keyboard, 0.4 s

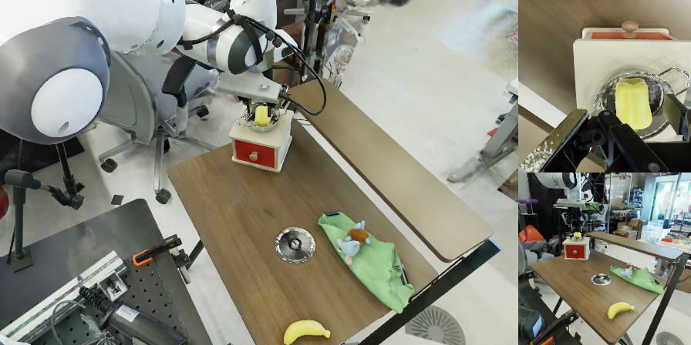R 2 623 709, 5 99 12, -96 1 28, 51. Camera 807, 0 78 63, 100 0 0

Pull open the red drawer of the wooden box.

> a13 f13 s43 i11 l3 x6
